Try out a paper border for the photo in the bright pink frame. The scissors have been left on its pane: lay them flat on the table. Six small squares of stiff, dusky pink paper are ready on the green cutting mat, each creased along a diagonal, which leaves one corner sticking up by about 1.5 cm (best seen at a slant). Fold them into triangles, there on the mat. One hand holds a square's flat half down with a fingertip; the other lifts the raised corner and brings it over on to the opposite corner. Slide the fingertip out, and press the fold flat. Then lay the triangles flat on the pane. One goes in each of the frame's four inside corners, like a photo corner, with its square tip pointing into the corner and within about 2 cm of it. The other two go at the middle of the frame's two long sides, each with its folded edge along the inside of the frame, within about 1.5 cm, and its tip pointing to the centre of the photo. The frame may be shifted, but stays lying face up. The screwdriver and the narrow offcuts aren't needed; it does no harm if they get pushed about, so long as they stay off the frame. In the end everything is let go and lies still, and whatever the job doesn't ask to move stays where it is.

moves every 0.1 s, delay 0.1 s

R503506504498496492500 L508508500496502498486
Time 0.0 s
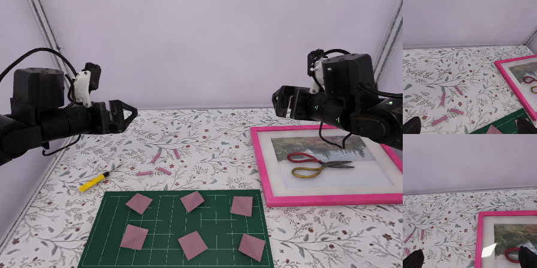C540 R553590387477538589596523515093 L453590380547542578588473461094

R507512508496491483500 L516516500491504496486
R515525515492481468491 L531534498481508491461
R522531520489471457491 L544547496472512487469
R527535519488459453487 L555556489464514484460
R527540513485450453492 L560558484459514482465
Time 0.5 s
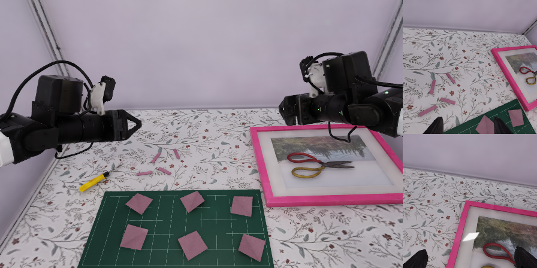C540 R560600392478554581596498528084 L460603380552554566585462464046

R528548504484443460488 L558553479458511482460
R527553498482438467492 L554549477459509483475
R527558491482436480492 L545544476462506486491
R527559487482435490500 L539540476464505489500
R521555483485441502500 L530533479470503491500
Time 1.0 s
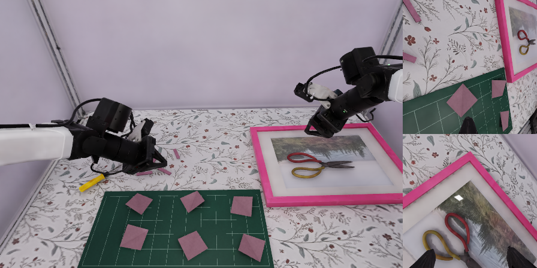C540 R578621398468582547558477578069 L476631374566570528575436484000

R516549481488448511500 L525527482474503493500
R507539479491459516500 L519520485480502495500
R502530481493468519500 L516515489485502496500
R497520485495478517500 L514507492490502497500
R495514488496484515500 L512501495493502497500
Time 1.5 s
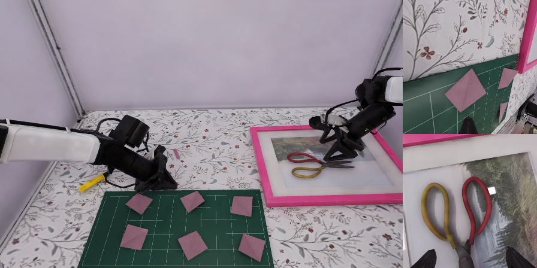C540 R589643395446584511515496599068 L481646368568573507573432504000

R493506490496490512500 L511496497496502497500
R493501493497493510500 L510492498498502496500
R494495496498496508500 L509491499498502497500
R495492497498498506500 L509492499498502497500
R495491497498499506500 L509492499499502497500
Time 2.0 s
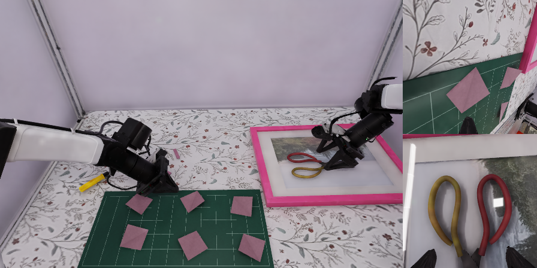C540 R589649393439579502504500600068 L482648367568573504573432506000

R495491497498500505500 L509492499499502497500
R495492497498500505500 L507493498499502497500
R495492497497500505500 L505496498
R496493497498500504500 L502498499
R497495498498500503500
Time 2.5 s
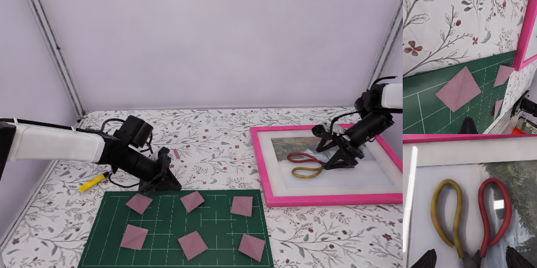C540 R588647393437578501503501600068 L484646367570571503571430506000

R499499497
R499500498
hold
hold
hold
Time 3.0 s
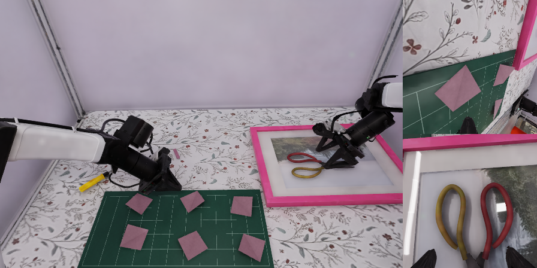C540 R588647392435576500503503600068 L484646367570571502571430506000

hold
R501507503
R502514504501499500500
R502518505
R502520506502498500500
R502515505502498500500
R501511505503498499500
R501505504503499499500
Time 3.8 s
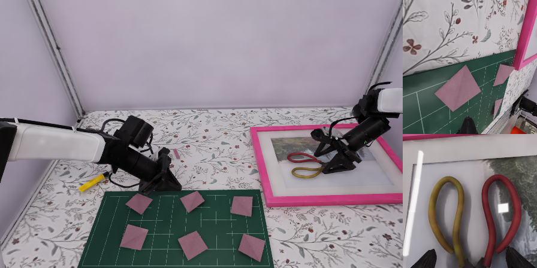C540 R588653393435576497502505600068 L484646367570571502571430506000

R501502505503499499500
R501501504
R501501503
R501501503
R501501502
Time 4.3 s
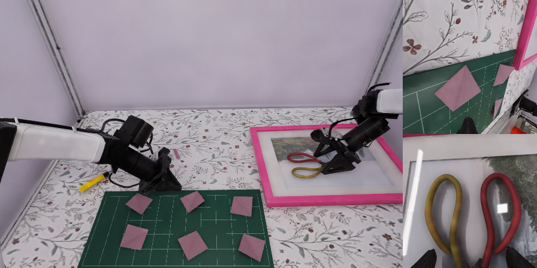C540 R588654393435576498501504600068 L484646367570571502571430506000

R501501502
R501501502
hold
hold
hold
hold
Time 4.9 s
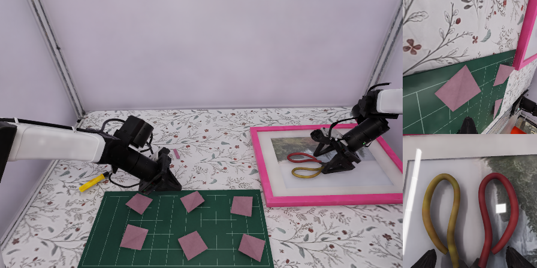C540 R588654394435576499501502600068 L484646367570571502571430506000

hold
R501502499
R502503499
R502503499500500500460
R501503499500500500460
R501503499499500500469
R501503498499500500492
R501503498499500500494
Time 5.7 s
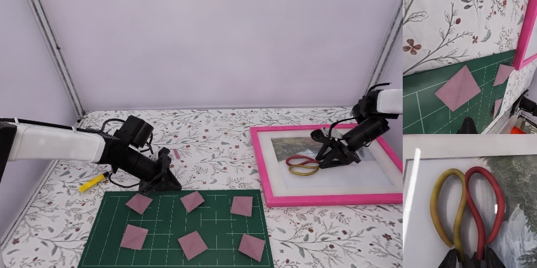C540 R588654394435576499500501600028 L484646367570571502571430506000

R501503498499500500495
R501503498499500500495
R501488501504500499505
R502473504508501498500
R496468510509501497500
R489463516511502496500
R473457526512503496500
R459454536512505495500
R443452543512506496500
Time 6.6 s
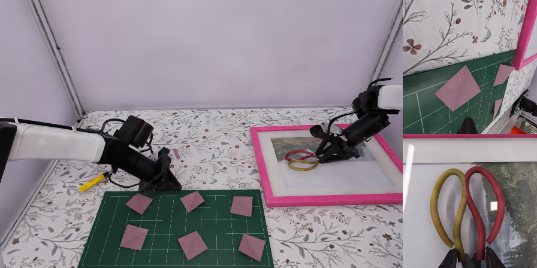C540 R586650398438578504501496600027 L484646367570571502571430506000

R436452544512508498500
R434458539509510500500
R434465536507513501500
R432474532504514503500
R429484530502515504500
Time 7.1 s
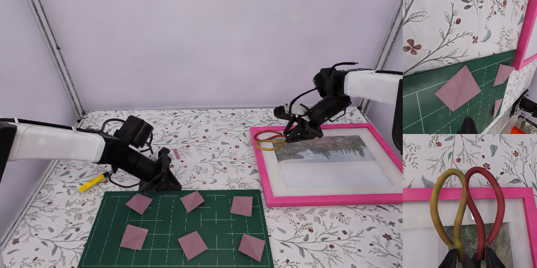C540 R559638410441579515505485599027 L484646367570571502571430506000

R425493524500515505500
R423496521499515506500
R420496517499515507500
R418495516499515509500
R424497512499514509500
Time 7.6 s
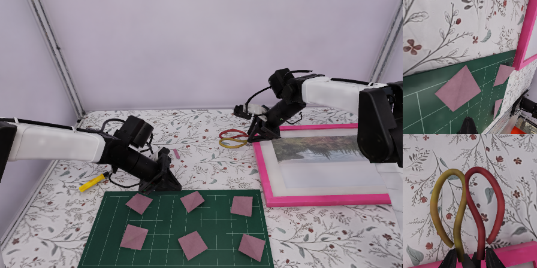C540 R533643413441579516515491599027 L484646367570571502571430506000

R431499510499514509500
R446502508499512507500
R458503508499511506500
R472504509500510504500
R481505509500509503500
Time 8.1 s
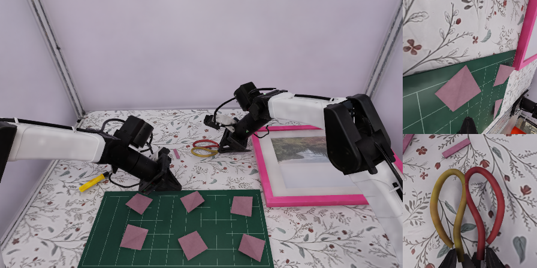C540 R512652411440579514524501597027 L484646367570571502571430506000

R487501510501507503500
R490498510502505503500
R490492509504504503500
R491491507504503503500
R491490506503503503500
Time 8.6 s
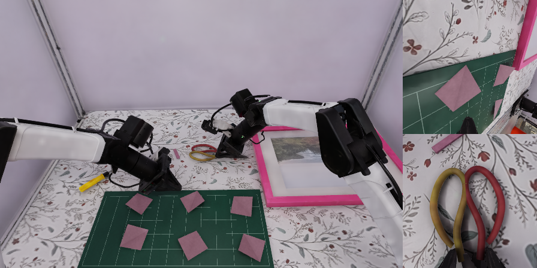C540 R511657411441580515529504596027 L484646367570571502571430506000

R492490506503503503500
R491490506504502503500
R492490506504502502500
R492491505504502502500
R493492503503501502500
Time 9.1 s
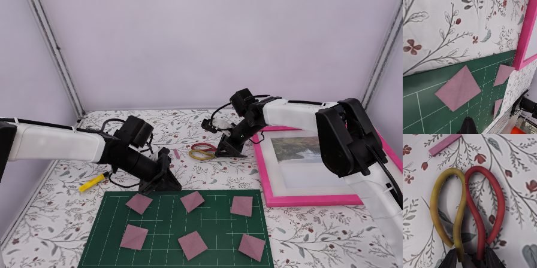C540 R510656412441579516531503595027 L484646367570571502571430506000

R495493502
R498494501
R500495501
R501496500
R501497500
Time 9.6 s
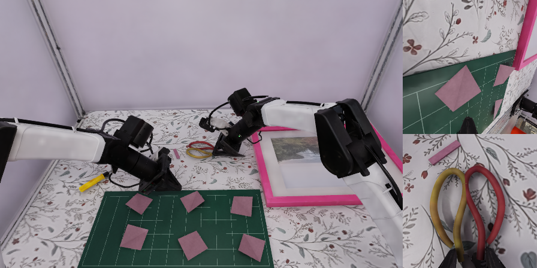C540 R509656412440578518531502595027 L484646367570571502571430506000

R501497500
R501497500
R501497500
R501497500
R501497500
R501497500
R501497500
R501497500
R501497500
R500500499
R500503499
R500505499
R500505501500499500500
R499503503
R499502503
R498501503501499500522
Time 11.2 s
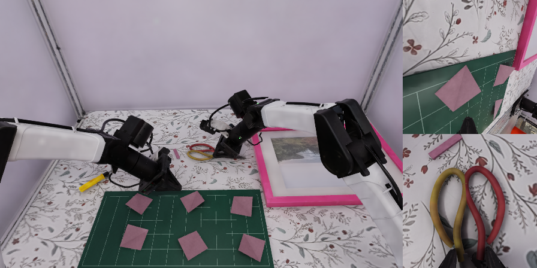C540 R509657412441579517531503595027 L484646367570571502571430506000

R497500503501499500522
R496485504504499502516
R496470507506500503500
R495460508508500504500
R495454508509500505500
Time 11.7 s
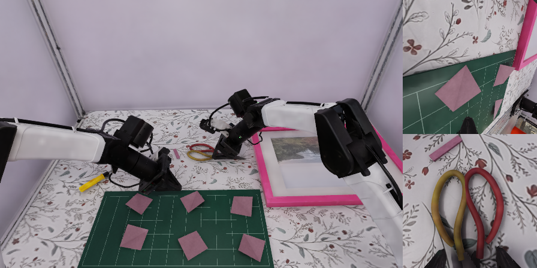C540 R509655412440578518531502595048 L484646367570571502571430506000

R492463500503505505496
R490478493497511505500
R485492476485523508484 L501500501501500500500
R480500462476533510487 L501500502
R477500451470542514479 L501499503502500499500
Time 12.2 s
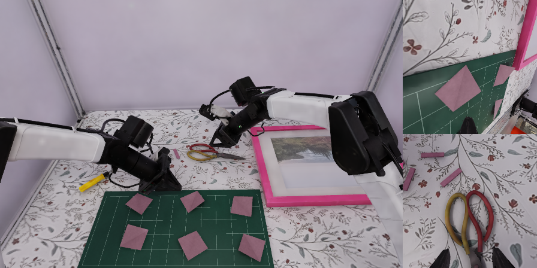C540 R507644409438575524542506591036 L484646367570571502571430506000

R476492450469549518486 L501499503503500498500
R482489452469553521480 L502499504503500498500
R487489455468556523488 L501500503503500498500
R494494456468557525485 L500502502
R499499455467558526493 L499504501502500499500
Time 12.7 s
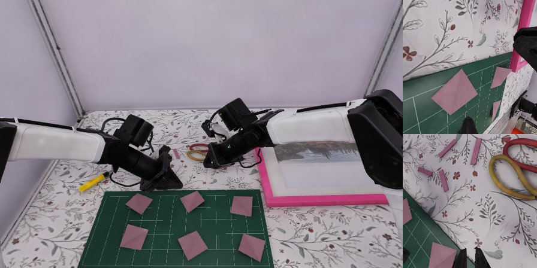C540 R500643381439575527577547542000 L485645369571570505570428504000

R503504458468554526500 L498507500
R505506463470551525500 L498511499
R505508475476543521500 L497515498499500501500
R506511483480536517500 L497519498498500502500
R504513491485528512500 L496524497496500503500
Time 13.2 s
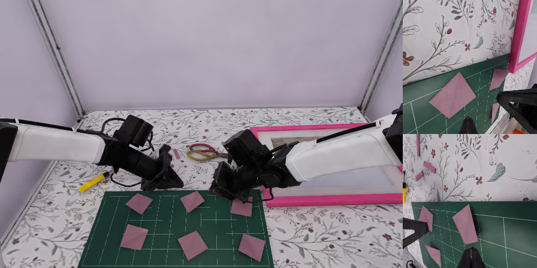C540 R503646363440573533573567484000 L485645369572569506569428502000

R504515495489521508500 L496528496495500504500
R502513499493515504500 L495526495495500503500
R501512502497510502500 L496522496496500503500
R500509503499507501500 L496516496497500502500
R500509503500505500500 L497513496
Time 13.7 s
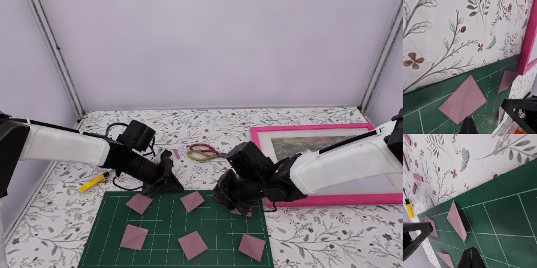C540 R505649360441572535562569462000 L485650369571571504570429505000

R501510502500503499500 L497512496
R500509502500503498500 L497511497
R501510502501502498500 L497511497
R501510501500502498500 L496511497
R501510501 L497510496
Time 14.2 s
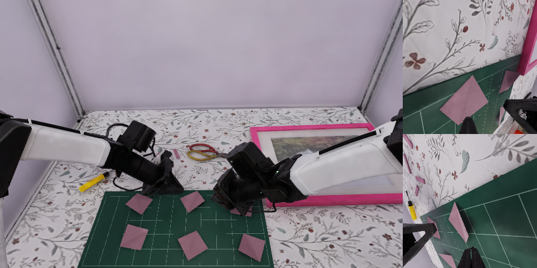C540 R505648361441572537560570461000 L485651369570571503571429505000

R501510501 L498508497
R501510500 L499504498
R501508500
R501504500
hold
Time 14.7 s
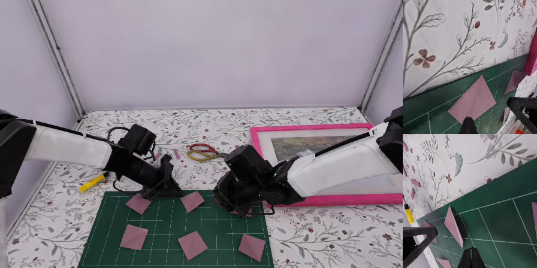C540 R505651361442573537560569460000 L484653368570572502572430507000

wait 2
R498505501 L500503500
R496511502 L501507500500501500500
R495515502 L501510500
R495515502 L501512500499502501500
R495509502 L501510500
R495504502 L501506500
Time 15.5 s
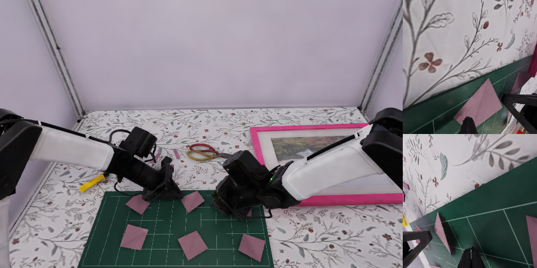C540 R504656361443574537561568459000 L484656368569572501572431507000

R496500501 L502501501
R497499500 L502498502
R498499500 L502498502
L502498502
L502498501
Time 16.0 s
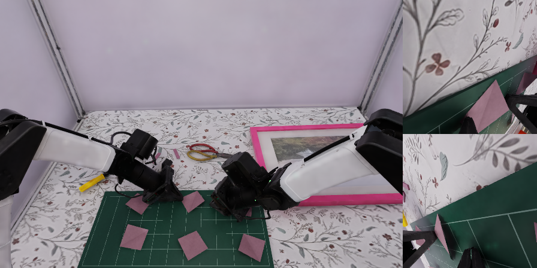C540 R503657362442573537561569460000 L484658367569573500573432507000

L502498501
L502498501
L502498501
L502498502
L502498502
L502498502
L502498501
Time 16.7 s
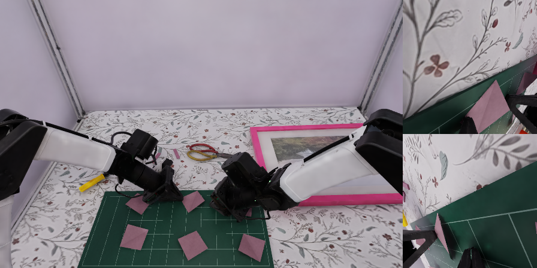C540 R503657361442573537561569460000 L484658367569573500573431506000

L501498500
L501498500
hold
R496499501 L501502500
R493499502 L501505499
R488499504 L500505499499500500500
R485497506 L499505498
R483495507 L498504498
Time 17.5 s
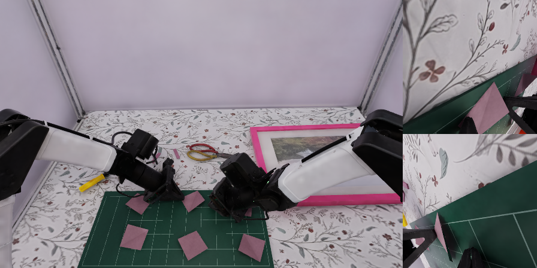C540 R502657362442572537560569460000 L485658368569572500572431505000

R485493506 L498504498
R485489506 L498504498
R484484507 L498504498
R481483508 L498503498
R480485508 L498503498
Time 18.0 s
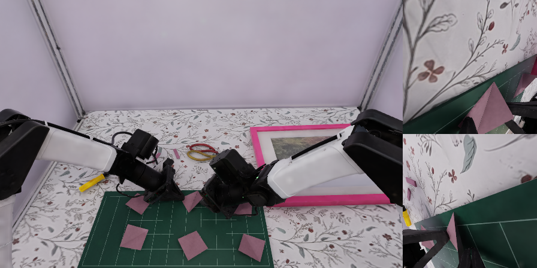C540 R495654364441572537560570461000 L485658368570572500572430505000

R482490507 L498503498
R484495506 L498502498
R486498505 L499502498
R487499506 L498502498
R490498504 L499498499500500501500
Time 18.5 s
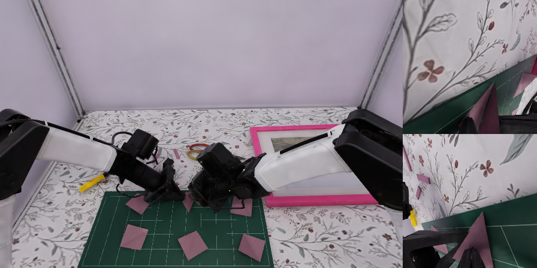C540 R489653366441572537560569460000 L485658368570572500572430505000

R493497504 L499495500501500500500
R495497503501501500500 L496489502
R494497504 L493483504502499499500
R493501504 L487478505
R492504505502500502500 L481473507503499499500
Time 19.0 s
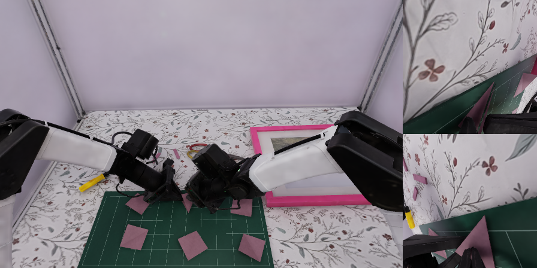C540 R487654366442573537561568460000 L484658368570572500572431506000

R496506503500500500500 L476468509504498499500
R501508500498500497500 L476465509505499497500
R503505498498500496500 L479465508505500497500
R505506497497500495500 L481470506505501497500
R499489501501500500500 L483475504504502497500
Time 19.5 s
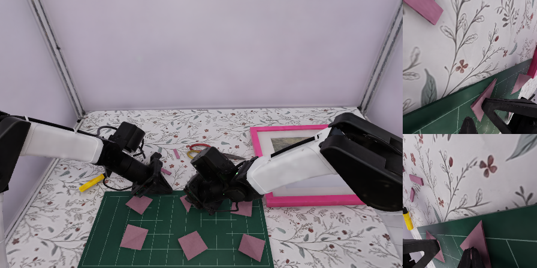C540 R486656366442573537561569460000 L475653371569573502572432509000

R492472505504500506500 L485475504504503497500
R492464506505500507500 L488474504504503497500
R491457506506500508500 L490472505505502496500
R480456507505494507500 L484469503507496496500
R469456508505489505500 L477467500508490497500
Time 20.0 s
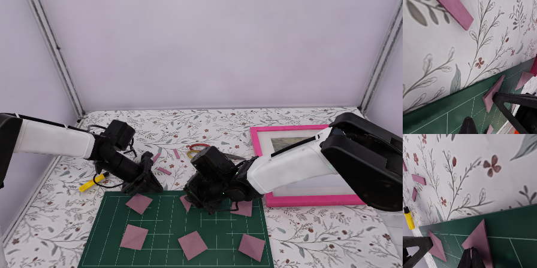C540 R486655367441572538560570461000 L469653372568573500573432510000

R451460508504477503500 L458468491509477497500
R440472505503467499500 L443473486509466497500
R448497497500463494500 L440483486509461498500
R463516488498463490500 L445489493509461497500
R482524482496468490500 L459496500508467497500
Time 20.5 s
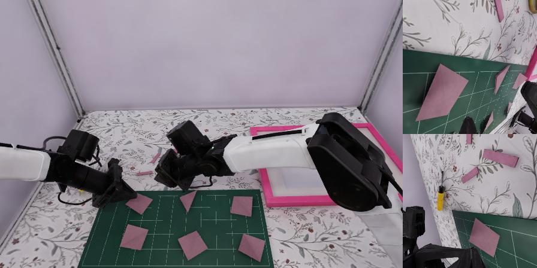C540 R464642372429565526562576481000 L452647363565572522567431527000

R490521484496473492500 L466504501505472498500
R497515487496480494500 L475506503503479499500
R499511492497485496500 L481506504503484499500
R502506494497489498500 L487502506503488499500
R503503497498492499500 L491500506504491500500
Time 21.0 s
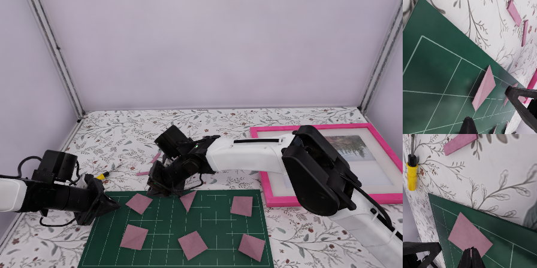C540 R460652367432573505573569495000 L441653358557573537557432546000

R502498499498494500500 L494496507504494500500
R501494502499495501500 L495495506505495500500
R501491503500496502500 L496495505504496500500
R501491503500497502500 L496495505504496500500
R501491503500497502500 L496496505504496500500
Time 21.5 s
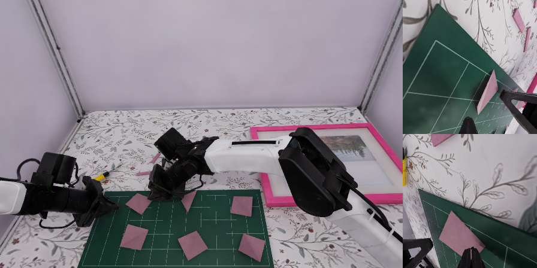C540 R460654366432574503574568496000 L440653359556573538556432547000

R501491502500497502500 L496496505504496500500
R501491502500497501500 L496495504504497500500
R501492502 L497495504504498500500
R499493500 L498495503503499500500
R499497499 L499498502
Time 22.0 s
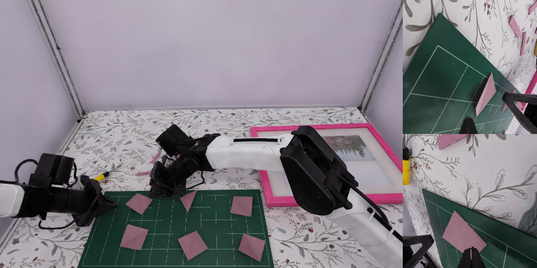C540 R460652367431573501573569497000 L439652360555572542555431546000

R500501498
hold
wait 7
R498504500 L502507500
R497509500 L504513500498501501500
R496512500 L505517501497501501500
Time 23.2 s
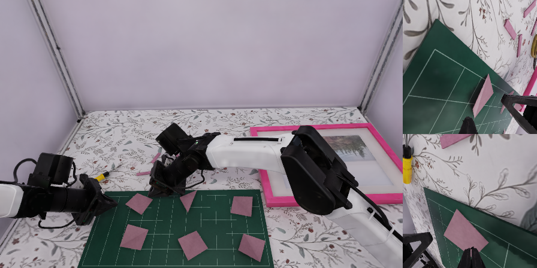C540 R460652367432573500573568498000 L439652360555572543555430546000

R497515501 L505519501497502501500
R497513501 L504513502
R497509501 L505508502
R497505501 L504504502
R497504501 L504502501
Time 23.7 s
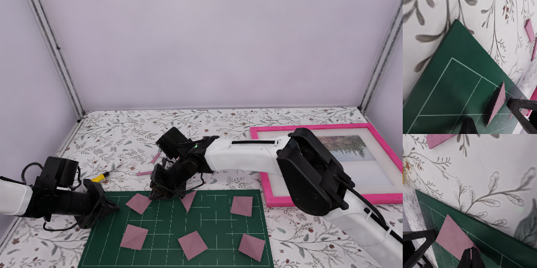C540 R460655367432573500573568497000 L439657361554574541555432549000

R498505500 L504502499
R499505500 L504502499
R499505499 L504503498
R500505499 L503503498
R501506498 L502502498
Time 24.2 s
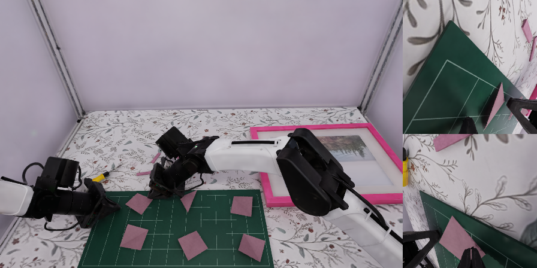C540 R459655368431572501572569498000 L440658361555573541556432547000

R502507498
R502506498
R502504498
R501502499
hold
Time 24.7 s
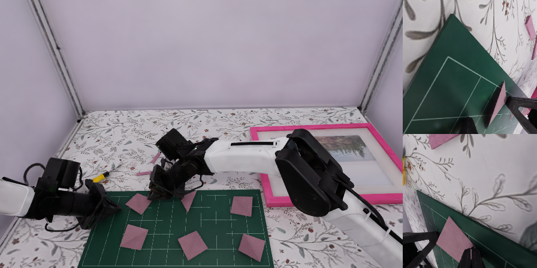C540 R459656367431572501572569498000 L440658361555573540556432547000

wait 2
R502506499499500499500 L504500502
R503512498498500498500 L508499503
R504512498498499498500 L512499505
R503509498498499498500 L513498508
R503509498 L513495510
